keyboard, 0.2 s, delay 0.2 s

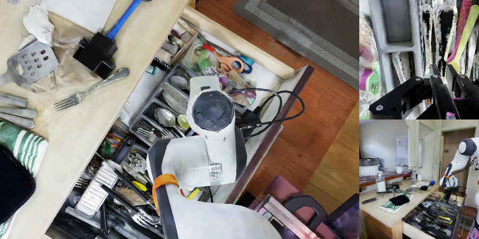R 57 836 17, 2 100 -3, -66 -1 -75, 16. Camera 750, -1 100 2, 100 1 0

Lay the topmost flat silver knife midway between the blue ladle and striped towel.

> x16
